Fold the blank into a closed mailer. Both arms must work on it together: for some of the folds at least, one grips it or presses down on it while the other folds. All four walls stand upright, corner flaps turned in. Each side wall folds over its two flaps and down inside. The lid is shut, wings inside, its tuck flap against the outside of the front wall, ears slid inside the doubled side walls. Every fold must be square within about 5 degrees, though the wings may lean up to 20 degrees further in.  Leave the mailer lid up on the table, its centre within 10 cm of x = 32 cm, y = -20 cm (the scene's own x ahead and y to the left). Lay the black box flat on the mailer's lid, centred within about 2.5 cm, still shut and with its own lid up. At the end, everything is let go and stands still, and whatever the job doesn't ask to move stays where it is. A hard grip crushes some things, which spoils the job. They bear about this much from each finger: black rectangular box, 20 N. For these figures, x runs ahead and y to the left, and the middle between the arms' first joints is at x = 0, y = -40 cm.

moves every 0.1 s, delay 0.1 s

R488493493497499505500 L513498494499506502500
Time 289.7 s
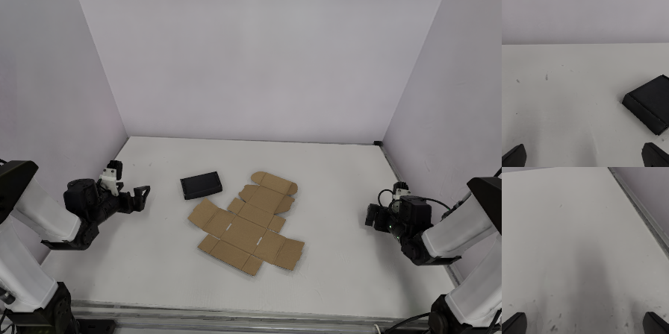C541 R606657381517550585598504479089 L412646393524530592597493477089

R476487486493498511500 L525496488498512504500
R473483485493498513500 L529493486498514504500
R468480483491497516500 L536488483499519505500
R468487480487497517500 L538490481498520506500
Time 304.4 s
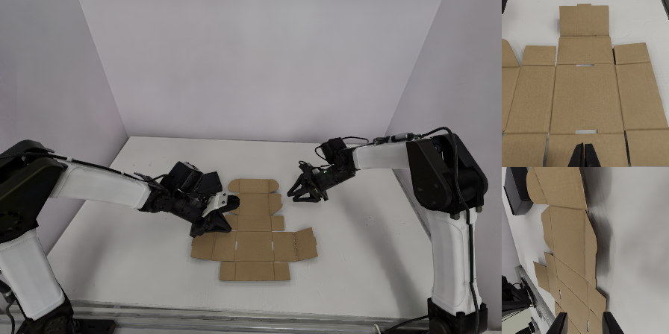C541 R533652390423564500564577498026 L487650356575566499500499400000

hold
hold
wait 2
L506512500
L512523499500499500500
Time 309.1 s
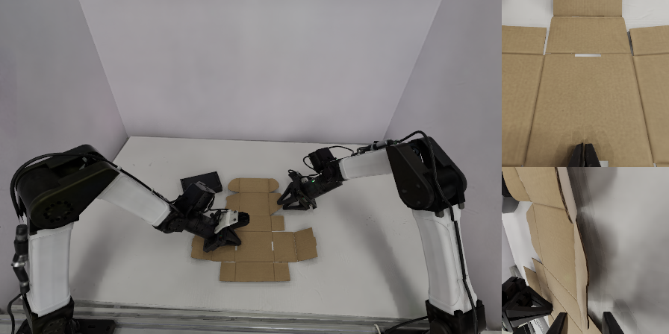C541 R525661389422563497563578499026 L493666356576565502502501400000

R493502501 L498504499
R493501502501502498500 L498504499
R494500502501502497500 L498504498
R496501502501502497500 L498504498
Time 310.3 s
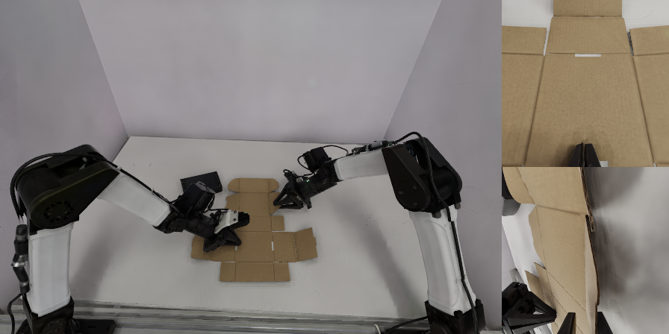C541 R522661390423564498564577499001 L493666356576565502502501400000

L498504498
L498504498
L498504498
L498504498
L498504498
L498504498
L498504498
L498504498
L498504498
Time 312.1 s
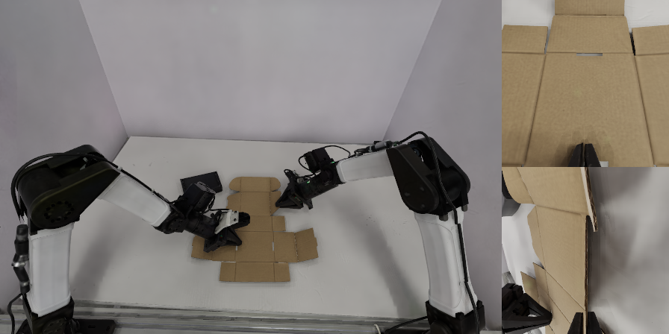C541 R523659388425566506566575505002 L494666356576564502501501400000

R497468484518498503499 L497504499
R497470481518498503499 L496504499
R496472479518497503499 L496504499
R495474476518496503499 L496504499
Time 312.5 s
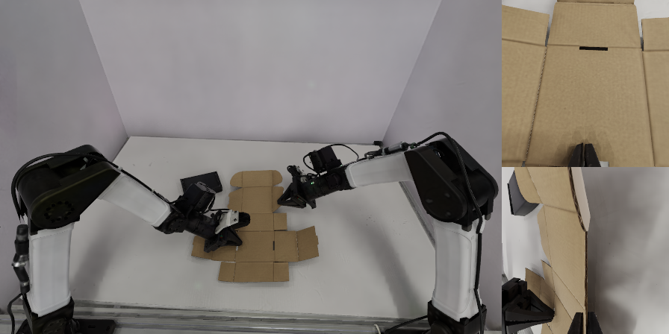C541 R523652385426565517567572515002 L494666355577564501501501400000

R494476474517496503499 L496505499
R494480472517496503499 L496504500
R495484472515495502499 L496504500
R495489477512495502499 L496504500
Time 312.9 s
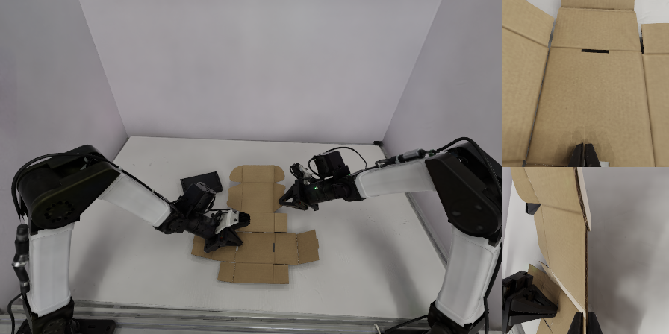C541 R523647380426561528567570526002 L494666355577564501501501400000

R494492478510495502499 L497504499
R495494479509495502499 L497503499
R495494478509495502499 L497503499
R494493478508494502499 L497503499
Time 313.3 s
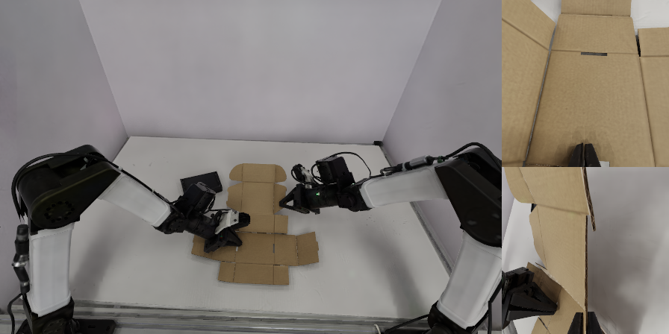C541 R523646377426559533567567531002 L494666355577564501501501400000

R494494478508494501499 L498503499
R494495477508494501499 L498503499
R494496477507494501499 L498503499
R494496479505493502499 L498503500
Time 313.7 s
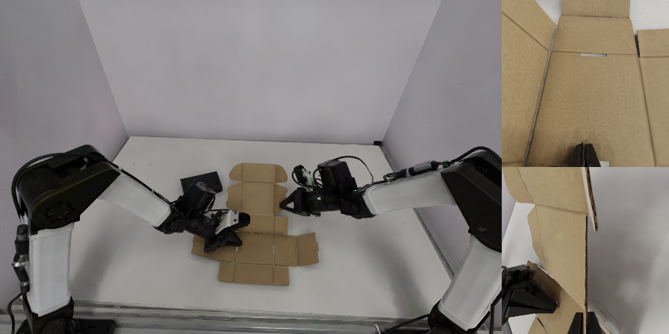C541 R523645375427557537568565535002 L494666355577564501501501400000

R494497482503493502499 L498502500
R494498483502493502499 L498502500
R494498483502493501499 L498502500
R494498483502493501499 L498502499
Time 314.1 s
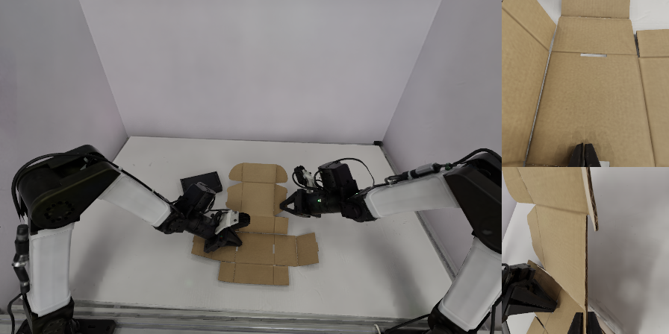C541 R523645375427557538568564536002 L494666355577564501501501400000

R494498483502493501499 L498502499
R494499484501494501499 L498502499
R495501487500495501499 L498502500
R496503491499496501499 L497502500
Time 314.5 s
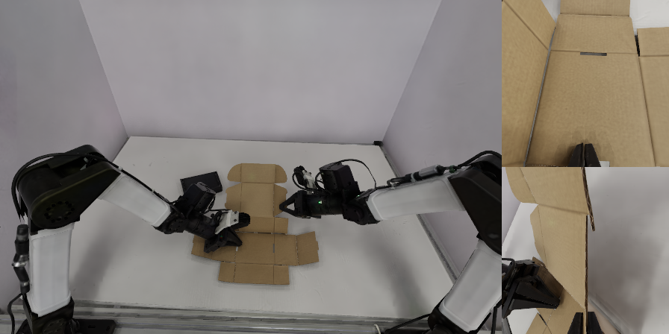C541 R523644372425555538566563540002 L494666355577564501501501400000

R497504493498497501499 L497503500
R497503494497497501499 L498502499
R497503495497497501499 L498502499
R497503495497498501499 L498502499
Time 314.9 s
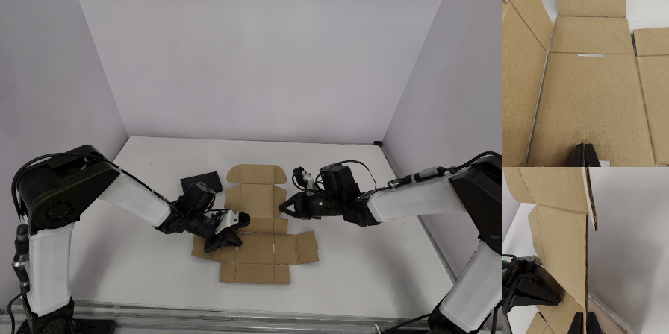C541 R523644372425555537566563541002 L494666355577564501501501400000

R497503495497498501499 L498502500
R497503495497498501499 L498502499
R497503493497498501499 L498502499
R498503491497498501499 L498502499
R498503489497498501499 L498502499
R498502487497498500499 L498502500
R498503490497499500499 L498502500
R498503492497499500499 L498502500
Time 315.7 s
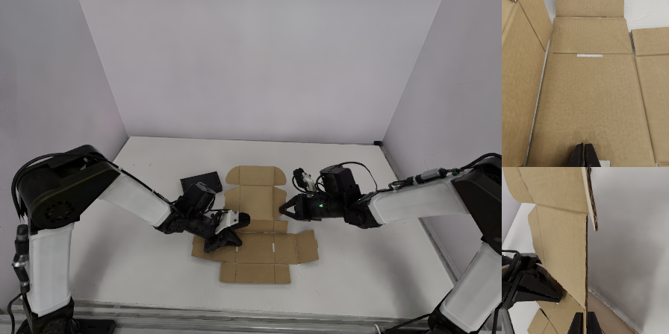C541 R522644369424554536565563542002 L494666355576564501501501400000

R499503496 L498502499
R499503497 L498502499
R499503497 L498502499
R499503497 L498502499
R499503497 L498502499
R499503497 L498502499
R499503499 L498502500
R499503500 L498502500
R499503500 L498502500
R499503500 L498502499
R499503500 L498502499
R499503500 L498502499
R499503500 L498502499
R499503500 L498502499
R499503500 L498502499
R499503500 L498502500
R499503502 L498502500
R499503503 L498502499
R499503503 L498502499
R499503503 L498502499
R499503503 L498502500
R499503503 L498502499
R499503503 L498502499
R499503504 L498502499
R499503504 L498502499
R499503504 L498502500
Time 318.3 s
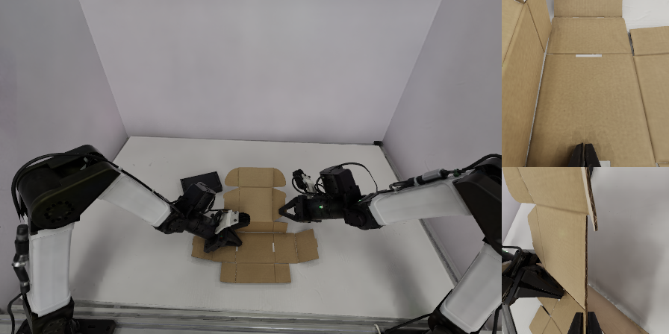C541 R522644369424555535565563543002 L494666355576564501501501400000

R499503506 L498502500
R499504508 L498502499
R499504508 L498502499
R499503508 L498502499
R499503508 L498502500
R499504508 L498502499
R499504508 L498502499
R499503508 L498502499
R499504508 L498502499
R499504508 L498502500
R501502508 L498502500
R503501508 L498502500
R503501507 L498502499
R502501508 L498502499
R503501509 L498502499
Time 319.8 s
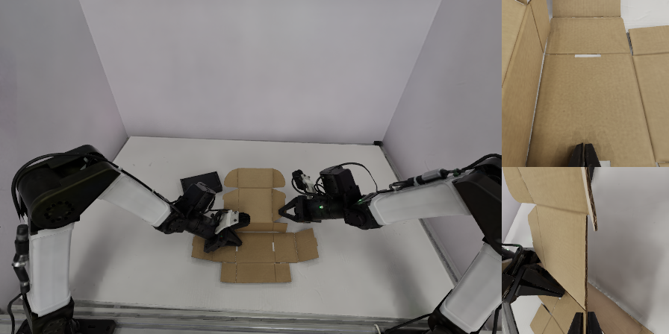C541 R522644368423555534564564543002 L494666355576564501501501400000

R503501509 L498502499
R503501510 L498502499
R503501510 L498502499
R503501510 L498502499
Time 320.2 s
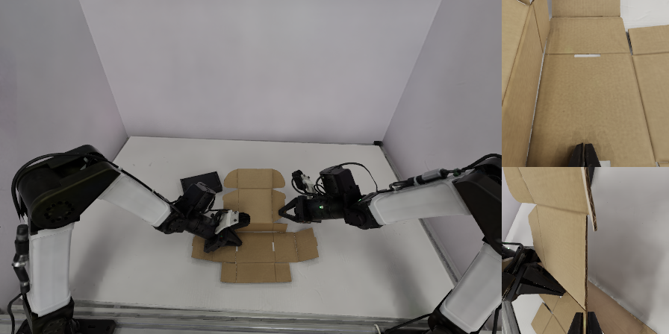C541 R522644368423555532564564542002 L494666355576564501501501400000

R502500509 L498502499
R502500508500503500499 L498502499
R502500507501503499499 L498502499
R502500506501503500499 L498502499
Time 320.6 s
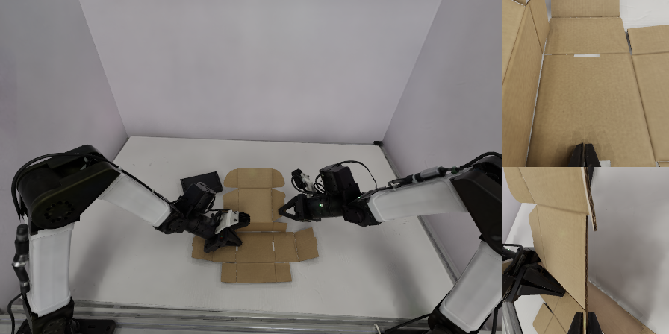C541 R522644369423555531563565542002 L494666355576564501501501400000

R502500505501503500499 L498502499
R502500505501503500499 L498502499
R502499507 L498502500
R502498510 L498502500
R502497510 L498502499
R502498508 L498502499
R502498505 L498502499
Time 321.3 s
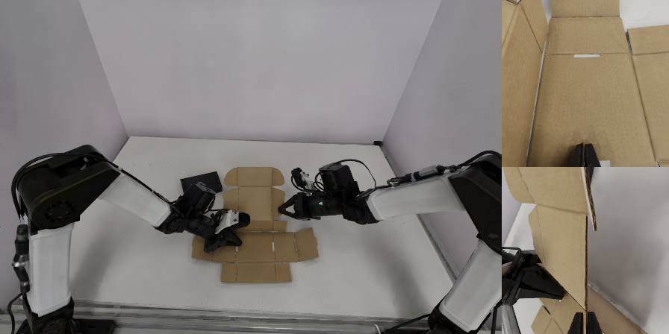C541 R522644371423555532563565542002 L494666355576564501501501400000

R502498504 L498502500
R502498504 L498502499
R502498504 L498502499
R502498504 L498502499
R502498503 L498502499
R502498503 L498502499
R502498503 L498502499
R502498503 L498502500
R502498503 L498502500
R502498503 L498502499
R501499503 L498502499
R501498502 L498502499
R501498502 L498502499
R501498502 L498502499
R501498502 L498502499
R501498502 L498502499
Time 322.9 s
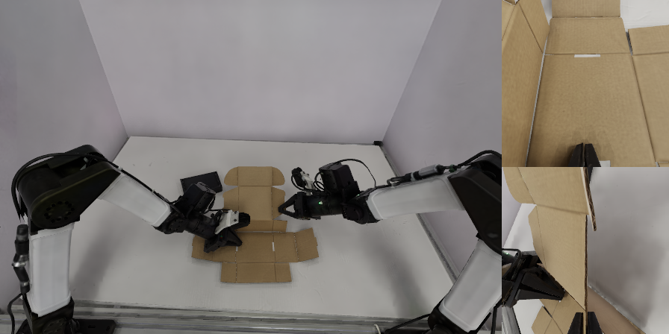C541 R522644371423555532564565541002 L494666355576564501501501400000

R501498501 L498502499
R500498501 L498502499
R500498501 L498502500
R500498501 L498502499
R500498501 L498502499
L498502499
L498502499
R500498501501500500514 L498502499
R500499501501500500509 L498502499
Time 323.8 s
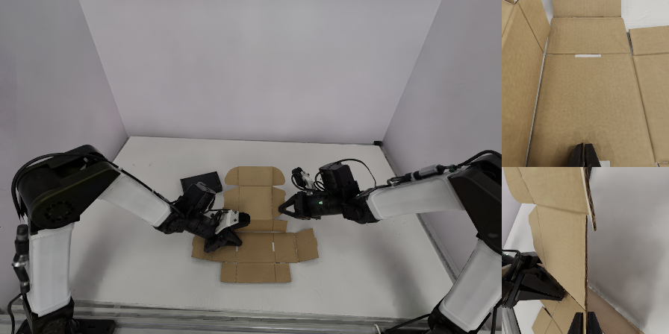C541 R522644371423555533564565540003 L494666355576564501501501400000

R500498500501500500507 L498502499
R496498496 L498502499
R494497494500496501500 L498502499
R494497494500496501500 L498502499
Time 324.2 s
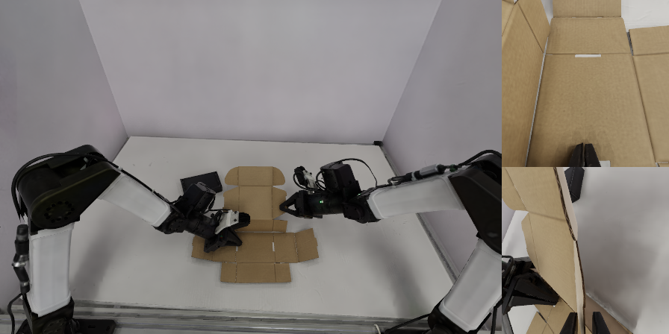C541 R524644373425556536566564539010 L494666355576564501501501400000

R495498494500496501500 L498502499
R502494491500497501500 L498502499
R511489489 L498502499
R518486487 L498502499
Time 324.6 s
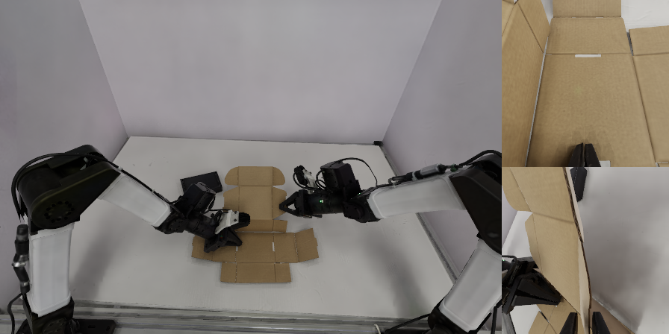C541 R523641373424554536564565541010 L494666355576564501501501400000

R524491483498498499500 L498502499
R519507478498494491500 L498502499
R511521472499490483500 L498502499
R502528467501485477500 L498502498
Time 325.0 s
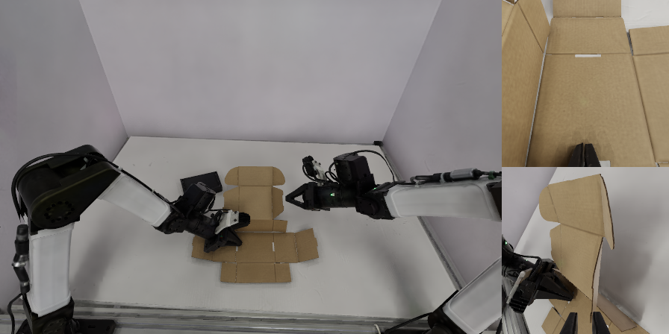C541 R527634370423552536564562546010 L494666355576564501501501400000

R498527467503484475500 L498502498
R496520471507483474516 L498502498
R499517474508484474516 L498502499
R501517475509485474510 L498502499
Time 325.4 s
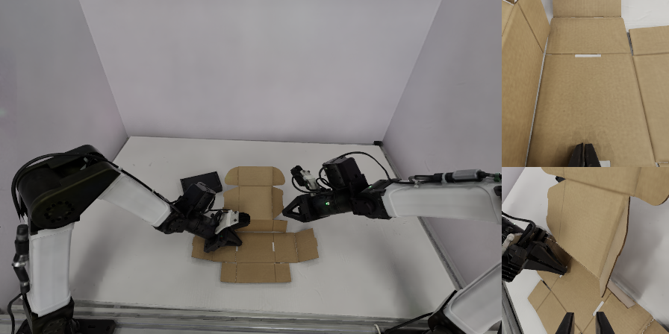C541 R523638361429565527565546560025 L494666355576564501501501400000

R502518475508485473500 L498502499
R503519474508485473500 L498502498
R503518475509485473500 L498502498
R505521476508485472500 L498502498
